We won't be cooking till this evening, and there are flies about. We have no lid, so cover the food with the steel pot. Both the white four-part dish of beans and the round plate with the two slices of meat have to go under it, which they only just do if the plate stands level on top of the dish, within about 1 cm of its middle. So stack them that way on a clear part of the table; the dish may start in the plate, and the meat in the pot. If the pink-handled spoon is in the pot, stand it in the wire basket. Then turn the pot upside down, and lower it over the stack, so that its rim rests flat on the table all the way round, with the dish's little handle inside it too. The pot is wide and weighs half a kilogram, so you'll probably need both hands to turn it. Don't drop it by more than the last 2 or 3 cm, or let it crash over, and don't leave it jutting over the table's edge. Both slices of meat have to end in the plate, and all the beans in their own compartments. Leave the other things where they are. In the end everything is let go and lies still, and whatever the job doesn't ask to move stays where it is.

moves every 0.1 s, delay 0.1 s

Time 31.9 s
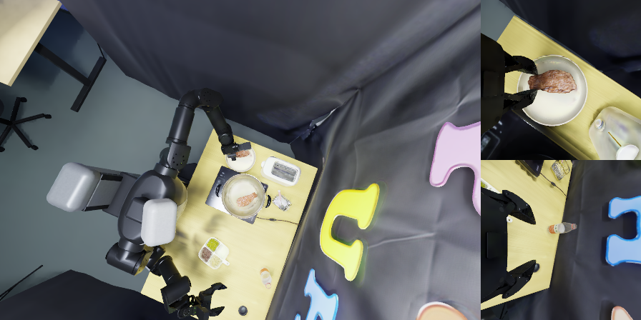C581 R483803110579560488487497401092e381795168 L486851317509600502520500402038e447722361

L499516501
L499512501
L499506501500501500515
L499503500500501500515
L499501501500500500513
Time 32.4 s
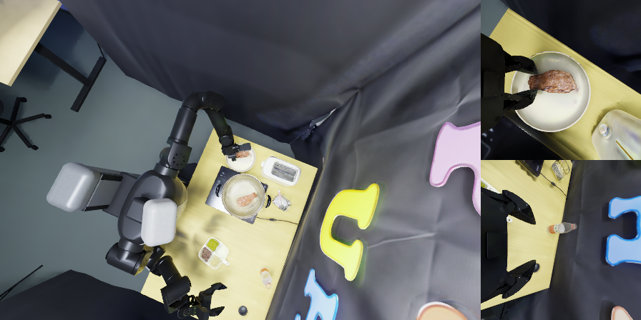C581 R483803110579560488487497401092e381795168 L486856317509600502519500402046e449725360

L499501501500500500506
hold
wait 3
L500493500
L500485500
L501472499
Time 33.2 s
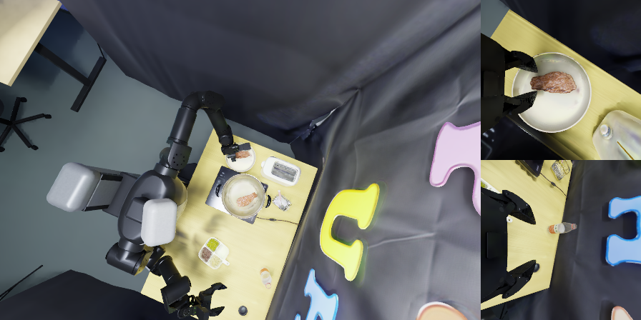C581 R483803110579560488487497401092e381795168 L485854317508600502519500402052e448723361

L503463499
L504475499
L505491498e500493500
L501498498e504497499
L501499498
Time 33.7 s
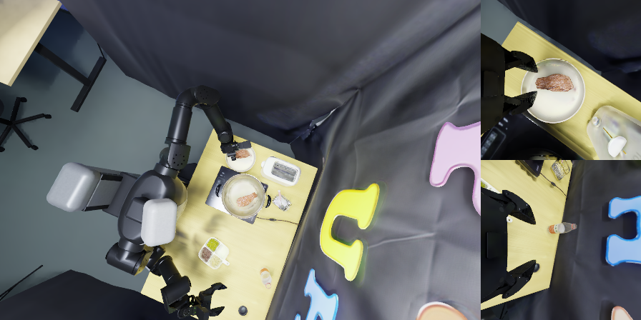C581 R483803110579560488487497401092e381795168 L486845318509600502519501402052e444718362

L500499498
L501499498
hold
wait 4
L500481496
L501463493500499501500
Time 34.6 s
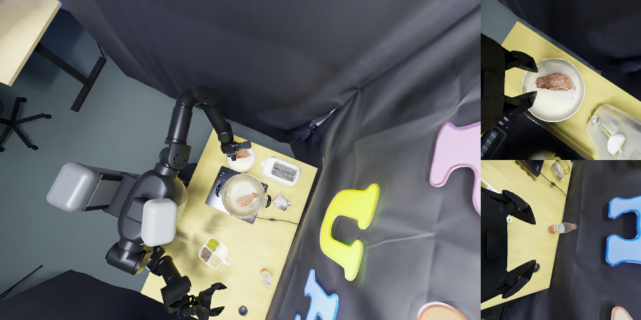C581 R483803110579560488487497401092e381795168 L485843316508600502519500402052e444717362

L508453481500498500500
L512453469500497500500
L511465463499499499507
L512478464499499499507
L509484465499499500505
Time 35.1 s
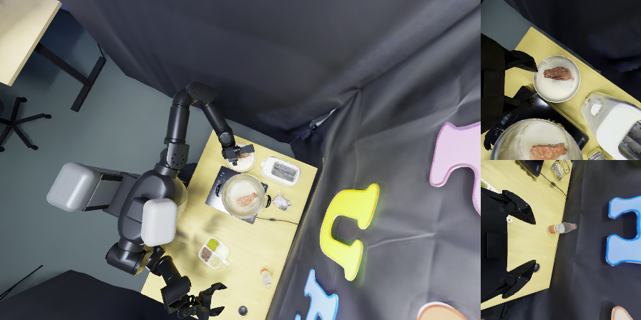C581 R483803110579560488487497401092e381795168 L488824303505600503524501403056e443716362

L508489475
L507493474499500500506
L507494470500498501506
L509493462
L506495473
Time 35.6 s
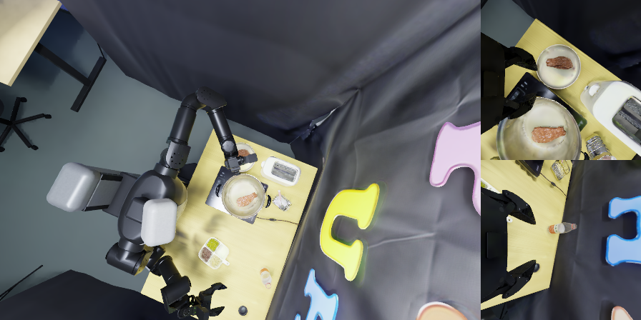C581 R483803110579560488487497401092e381795168 L492820289505600502526501404063e453723358

L506497473499499500505
L507498469
L508498462499499500500
L506499474
L507500474499499501505
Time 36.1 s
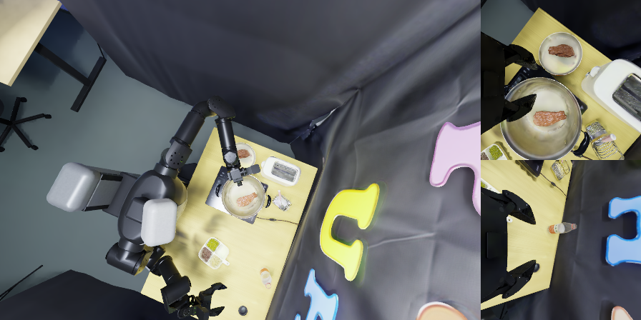C581 R483803110579560488487497401092e381795168 L495819274504600501527500404067e465732351

L508502470500498501505
L509502462
L506501474e515518481
L507503474499499500505e514518480
L508507470500497501505
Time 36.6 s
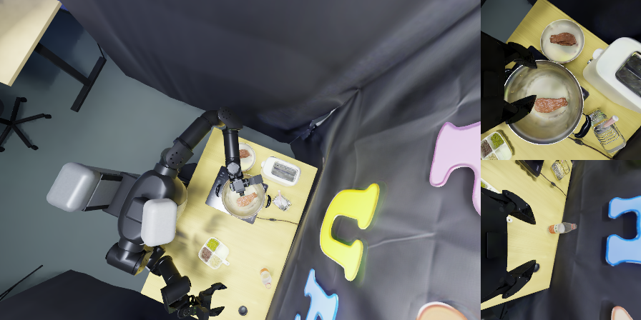C581 R483803110579560488487497401092e381795168 L498820260503600501530500405073e475740340

L508508464
L505505475
L505510478500499501500
L507516475500498501500e515504474
L506518471500498501500e516503470
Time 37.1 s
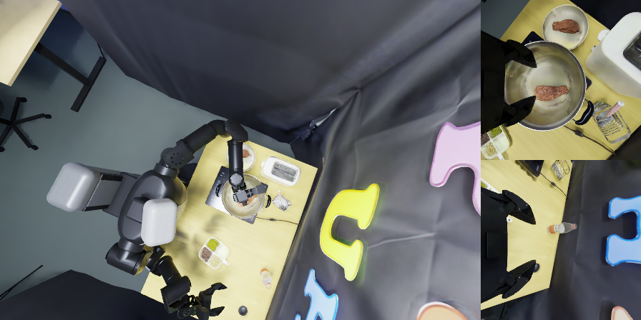C581 R483803110579560488487497401092e381795168 L501825245501600500533500406076e482747329

L505513480
L503515488
L503518493
L501518495500499500500
L500515496e505497492
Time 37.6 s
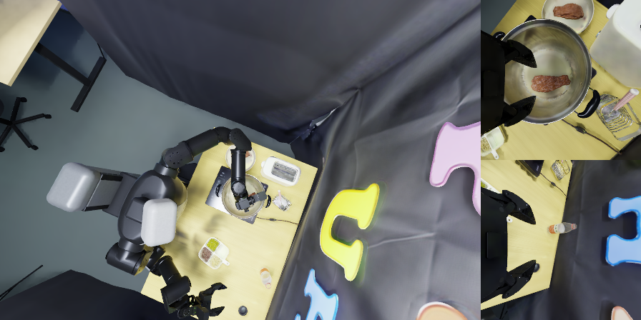C581 R483803110579560488487497401092e381795168 L503833238501600500534500406076e486749320

L501512497e505495493
L503509499
L502508499
L501507499
L500507499501499501500
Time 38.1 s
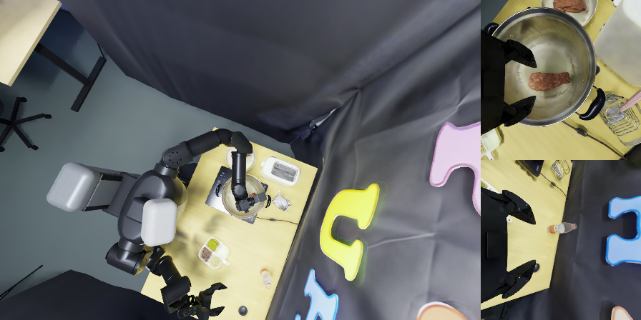C581 R483803110579560488487497401092e381795168 L503837236501600500534500406076e487749317

L500507499
L500507499e503496496
L500505500e503495498
L502502501
L501501501
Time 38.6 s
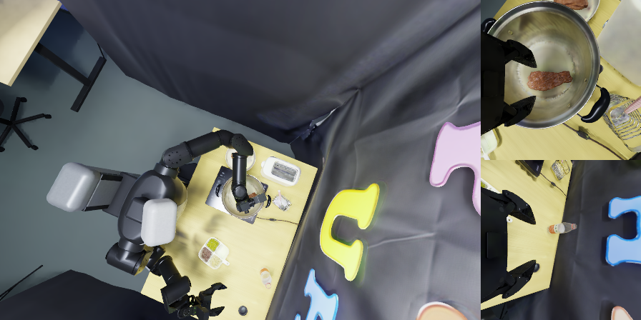C581 R483803110579560488487497401092e381795168 L503839236500600501535501406076e488749315

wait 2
L501510501500500499507
L502518501500501499507
L500520503500501500506
L499517502
L499513502
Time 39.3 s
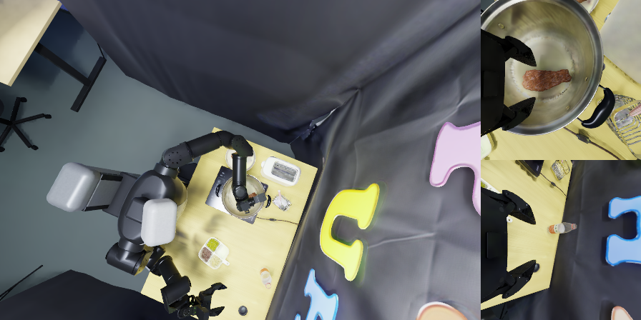C581 R483803110579560488487497401092e381795168 L504845236501600500535500406083e487750315

L499511501
L500506501501500500460
L500503501501500500460
L500501501500500500460
L499501502500500500460
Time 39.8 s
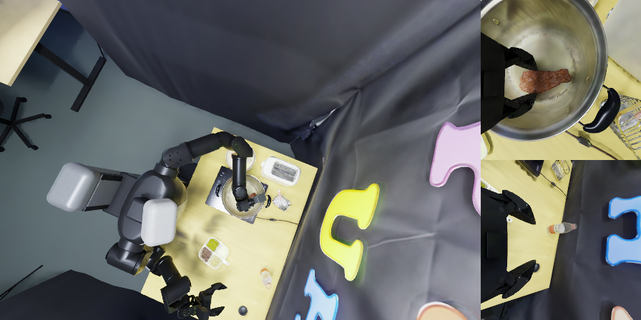C581 R483803110579560488487497401092e381795168 L504847236501600500534500406055e487751314

L499502502500500501460
L499502502500500501460
L499502502500500500460
L499497502
L499492502
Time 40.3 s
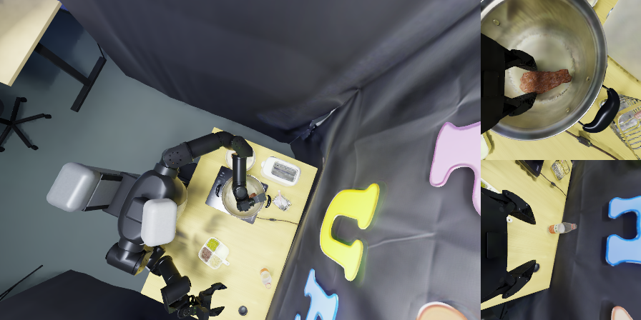C581 R483803110579560488487497401092e381795168 L504847236500600500534500406055e487750315

L500481502
L501472501
L503480499
L502492499
hold
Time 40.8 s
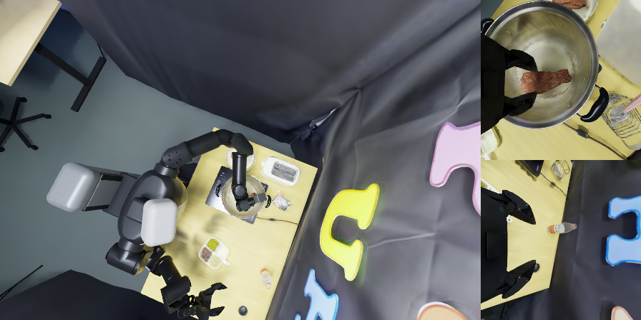C581 R483803110579560488487497401092e381795168 L503839236500600500534500406055e488747317

hold
L501484502
L500468503501501500490
L502453508499503499490
L500448516499504499490
L500465527500503499490
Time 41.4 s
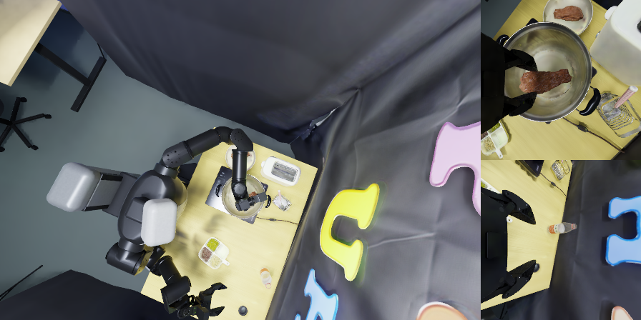C581 R483803110579560488487497401092e381795168 L502823241499600501531501405055e487742322

L498484531499502499490
L495494537500502500490
L497496523
L497498523
L495499529499502500490
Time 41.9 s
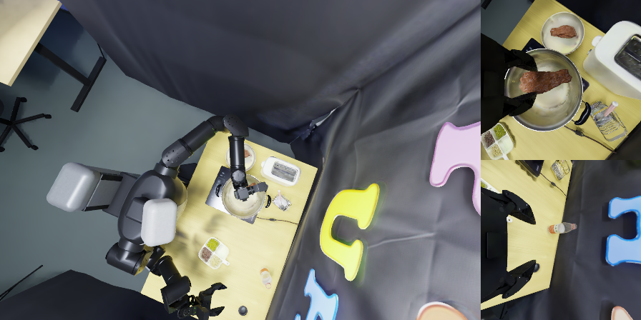C581 R483803110579560488487497401092e381795168 L501819254500600500528500404055e480736336

L495500538500502500490
L496501525
L496501525501501500490
L495500530500503500490
L495500539
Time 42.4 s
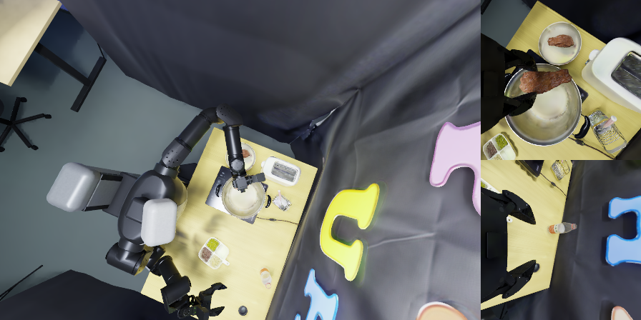C581 R483803110579560488487497401092e381795168 L498818269500600500524500403055e471732346

L497501525
L496501525500501500490
L494501530500503500490
L495501539501502500490
L496500525
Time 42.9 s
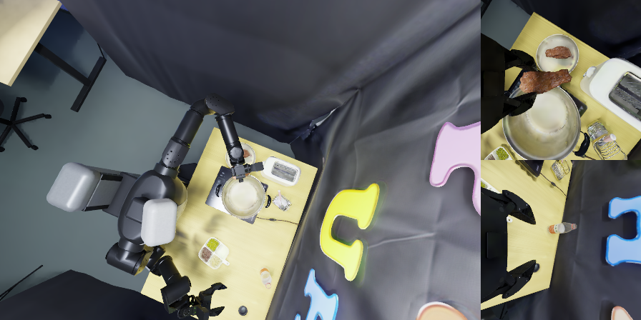C581 R483803110579560488487497401092e381795168 L496818284500600500520500402055e459726355

L497503526500501500490
L495506531
L495507540501501500490
L496504524
L498516515501501501490
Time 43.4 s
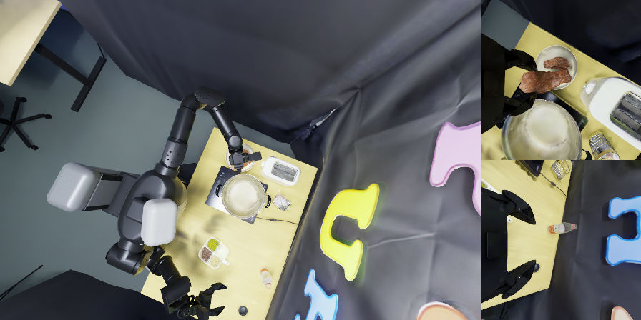C581 R483803110579560488487497401092e381795168 L494820297501600500518500402055e450723360

L498529512
L495536516501502501490
L495523511
L495524507
L498531504500502500490
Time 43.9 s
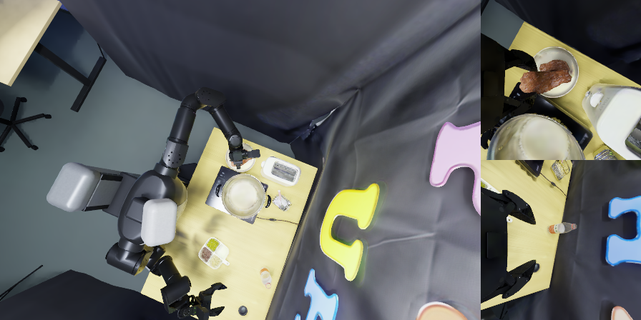C581 R483803110579560488487497401092e381795168 L494832302501600500515500401055e451724360

L496538506500503501490
L497525504
L497525504
L499532502500502500490
L496526502
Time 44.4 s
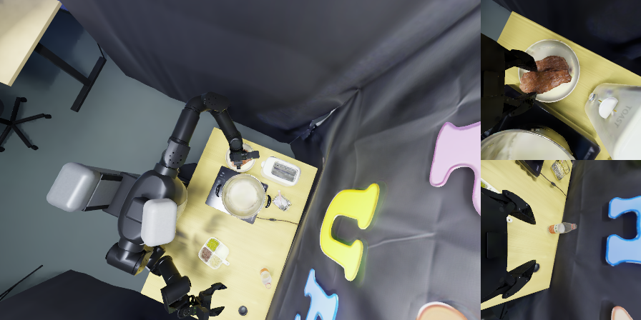C581 R483803110579560488487497401092e381795168 L493848303501600499512499401055e455728357

L497519502
L500517501
L498516502
L498512501
L499507501501500500519
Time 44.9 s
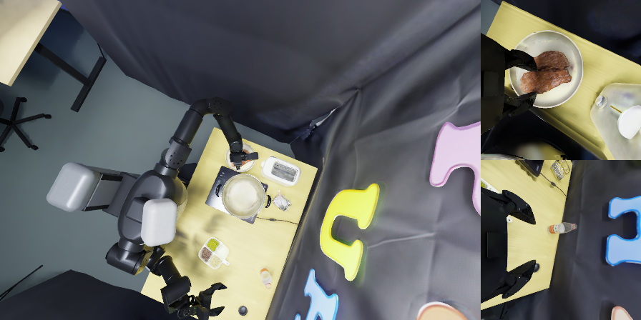C581 R483803110579560488487497401092e381795168 L493855304500600500511500401055e459731355

L499503501501501500519
L499501501500501500517
L499501501500500501508
hold
hold
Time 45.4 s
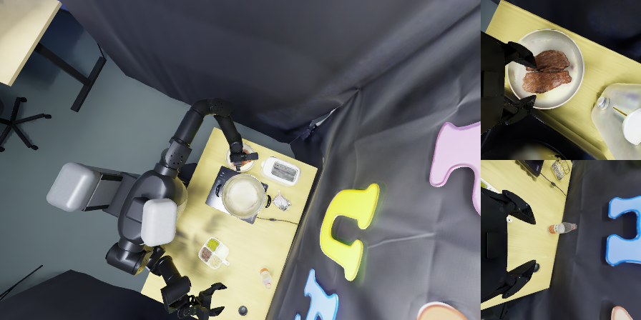C581 R483803110579560488487497401092e381795168 L493856304500600500511500401073e459732355

hold
hold
L499493500
L500485500
L502472500
L503463499
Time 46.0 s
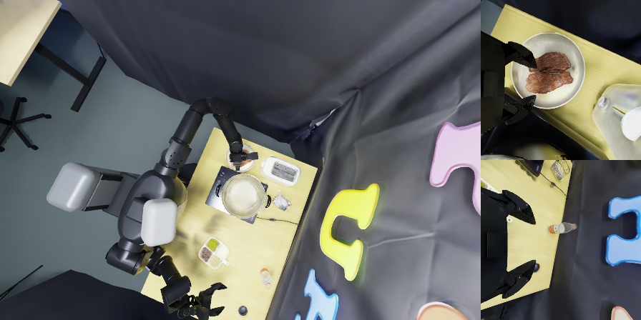C581 R483803110579560488487497401092e381795168 L491851304499600500511501401073e458730356

L504475498
L504491498
hold
hold
L501484506497500499500
L501469512495500499500
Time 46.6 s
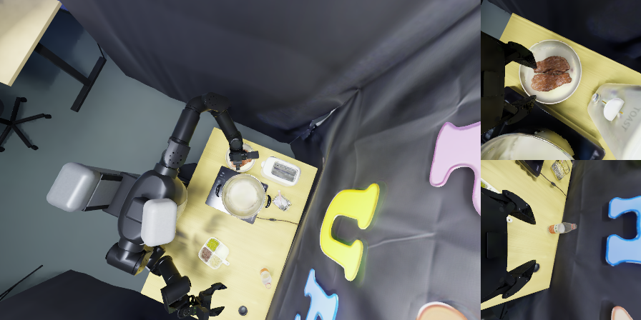C581 R483803110579560488487497401092e381795168 L491843304499600499510499401073e452726359

L505472524493498498485
L506482530491498498485
L505488536493498498487
L505493536494498498480
L504497537493498498484
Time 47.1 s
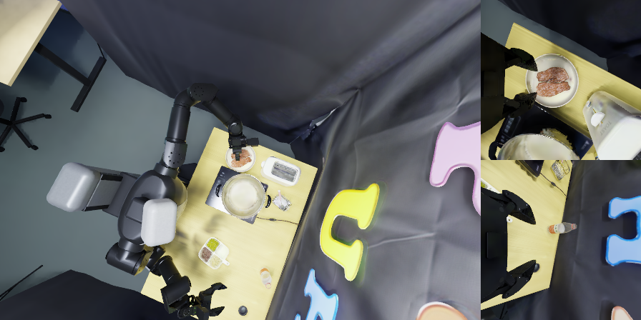C581 R483803110579560488487497401092e381795168 L492834318501599484511484402055e441719363

L503500538493498499488
L502505539493498499480e496492500
L502509536493498499483e501495499
L500509534495498500487
L500506523496498500495
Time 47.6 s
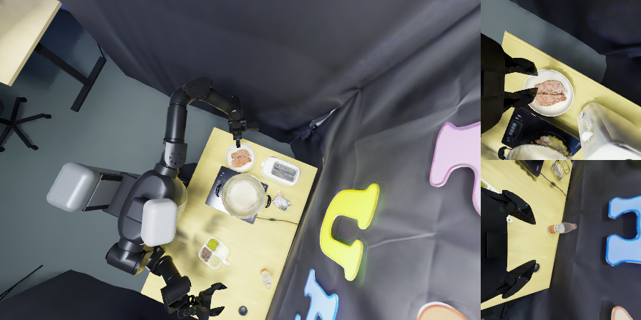C581 R483803110579560488487497401092e381795168 L494836335505596471513471405029e438716364

L500511512497499500494
L500515506498500500495
L499516505498500501500
L499513504
L500511504499500500500
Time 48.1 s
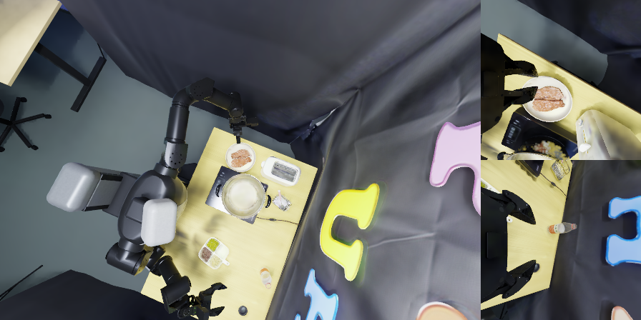C581 R483803110579560488487497401092e381795168 L494842338505594467513467407024e440718363

L500508502
L499507503499499500500
L500506502
L499507503
L500506502499500500500
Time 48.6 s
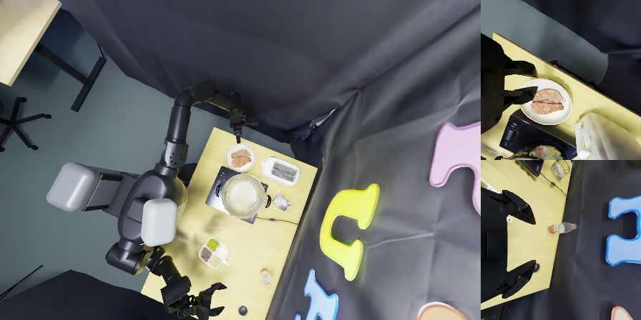C581 R483803110579560488487497401092e381795168 L494845339505594466514465407023e442720363

L500506502
L500504502
hold
hold
hold
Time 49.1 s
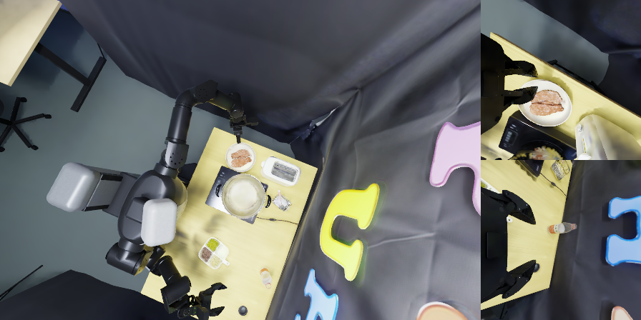C581 R483803110579560488487497401092e381795168 L494846340505593465514464408023e444721362

L500510497
L500520493
L498522491
L498518493
L499513495
L499510496
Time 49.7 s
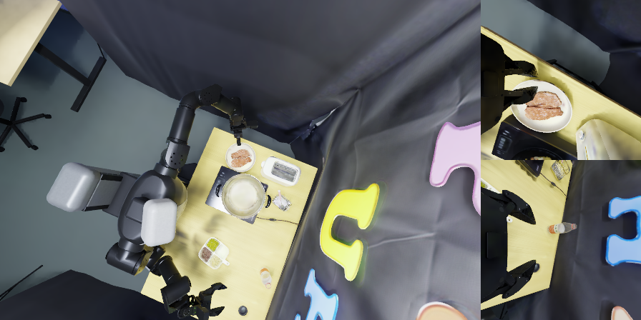C581 R483803110579560488487497401092e381795168 L494855337505594465514465407023e447724361

L499506498499500500477
L499502499500500500477
L500500501500500500485
L500500498500500500492
L500500498500500500492
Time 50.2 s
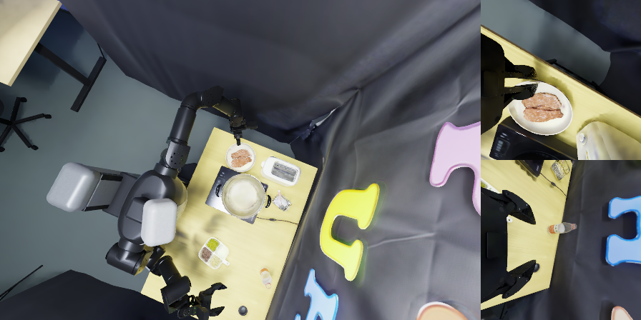C581 R483803110579560488487497401092e381795168 L494856337506593465514464408009e448725361

L500500498500500500492
L500494498
L500489498
L500479498
L501472498
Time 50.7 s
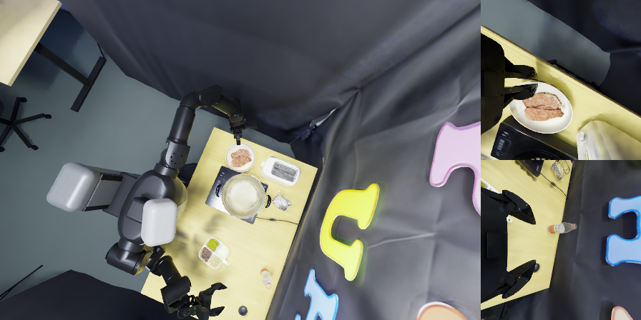C581 R483803110579560488487497401092e381795168 L493852337505594466514466407008e446723361

L503480497
L504491496
L503497497
L503498498
L503498497
L503498498
L502498498
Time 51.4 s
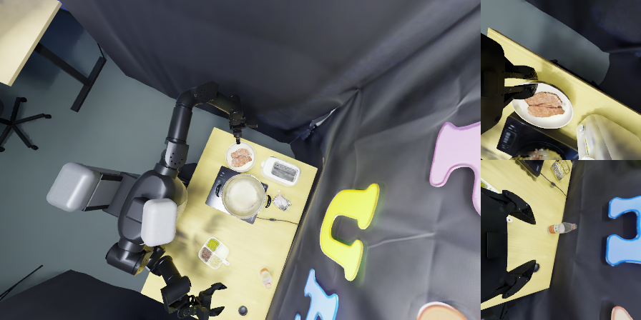C581 R483803110579560488487497401092e381795168 L494848337505594466514465407007e443721362

L501499498
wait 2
L501497504
L502495510
L501481513499500500494
L501469516498500500494
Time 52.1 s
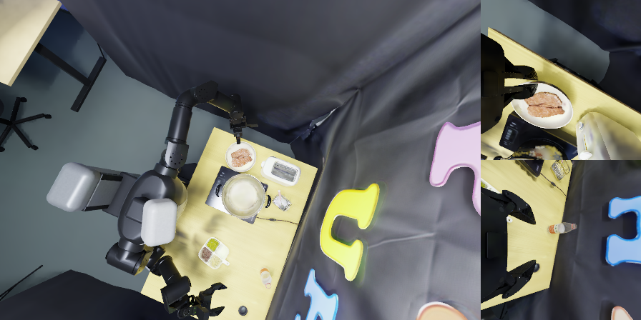C581 R483803110579560488487497401092e381795168 L493844338504593463514463408007e442719363

L504455512497500500494
L504448507498499500494
L505446501498499499494
L503447496
L503469498e492485500
